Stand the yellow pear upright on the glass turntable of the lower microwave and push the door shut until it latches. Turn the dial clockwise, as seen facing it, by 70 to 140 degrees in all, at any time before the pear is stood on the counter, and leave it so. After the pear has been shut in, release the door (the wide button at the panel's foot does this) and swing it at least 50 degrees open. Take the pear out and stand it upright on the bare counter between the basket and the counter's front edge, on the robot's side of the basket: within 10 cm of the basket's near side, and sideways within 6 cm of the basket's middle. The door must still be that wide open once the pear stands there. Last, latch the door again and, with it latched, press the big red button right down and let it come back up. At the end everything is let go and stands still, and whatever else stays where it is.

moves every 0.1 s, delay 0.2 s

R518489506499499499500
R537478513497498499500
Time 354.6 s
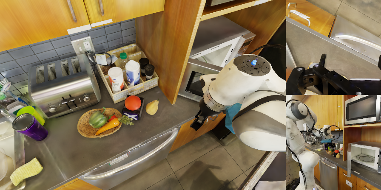C554 R558644324495599513440508420086e652541248

R554466518496497498500
R563457521496496499500
R565453520496496499500
R564453519496495498500
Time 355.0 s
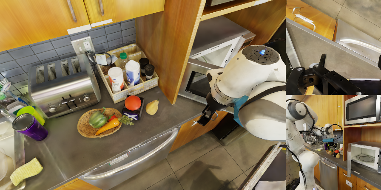C554 R567640328496599510441506419086e656542247

R564455519497495498500
R563456520497495497500
R557462521497495497500
R551466521497496497500
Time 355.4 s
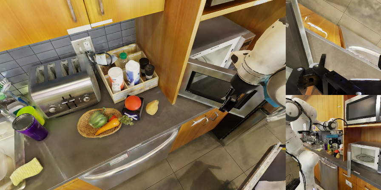C554 R585628335497600505444502417086e663544242

R546471521497496497500
R542476526498496497500
R539480531498496497500
R537483535498496497500
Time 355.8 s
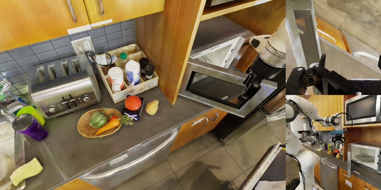C554 R599619342497600502447500415086e665545240

R534488541498497497500
R531491545499497497500
R529494548499497497500
R525507545499497497500
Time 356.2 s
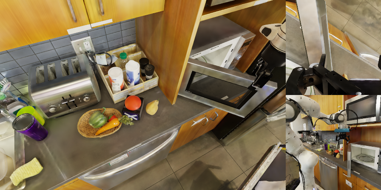C554 R609615351497600501449500414086e664544244

R521519542499497497500
R517524536500498497500
R509531522500500497500
R503535510
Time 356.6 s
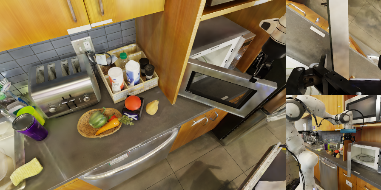C554 R615618362498600499451498413086e660542251

R499537501502502498500
R492527486502506499500
R486515474502510499500
R480504465503513499500
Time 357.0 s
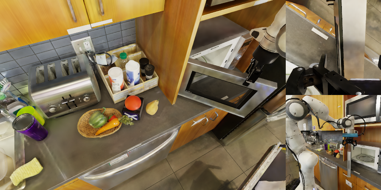C554 R615629364499600498450498414086e657541255

R476497461504515500500
R474495459504516500500
R473495458503517501500
R472485460502518501500
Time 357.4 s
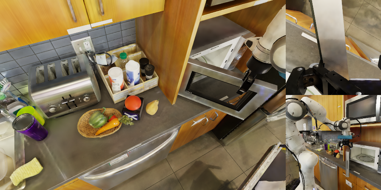C554 R608633355501600498440499420086e658542251

R472476463502520502500
R486455477501518502500
R499440489501515501500
R506449497500510501500
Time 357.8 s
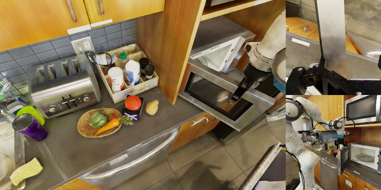C554 R600629345501600500428501431086e661543244

R506465500500507501500
R503484500499505501500
R501494499498503500500
R500496498498503500500
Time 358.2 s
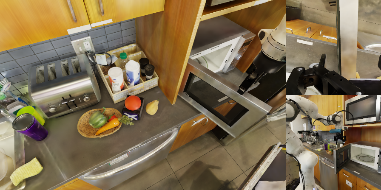C554 R600616344500600502422501437086e663545240

R500496498498502500500
R500496500
R499496501
R499498501
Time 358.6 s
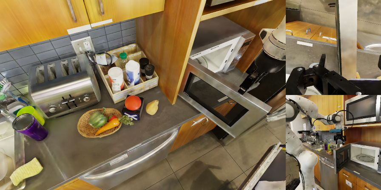C554 R601616343500600501421500439086e663545240

hold
hold
hold
R486498502502505500500
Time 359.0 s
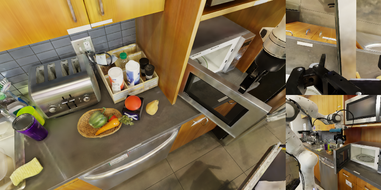C554 R601615343500600500421500439086e662544241

R471497504505509500500
R458496506507513500500
R464497507506510500500
R463501507509509500500
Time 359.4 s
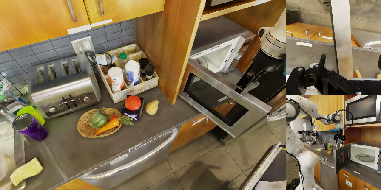C554 R596614343501600502417501444086e660544241

R461504508511509500500
R456506506514509499500
R468505505511506499500
R470509503514505498500
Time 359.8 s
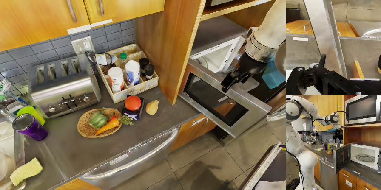C554 R584614343501600509412505453086e657543243

R470513503518504497500
R469515502519503496500
R468521496522501496500
R468523494523499495500
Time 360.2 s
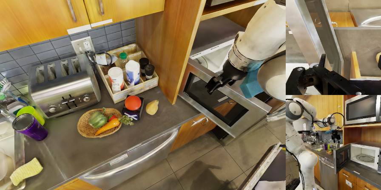C554 R572616341503598520409511460086e653543243

R476521495521498496500
R476523494521497496500
R475524495522496497500
R477522496520496498500
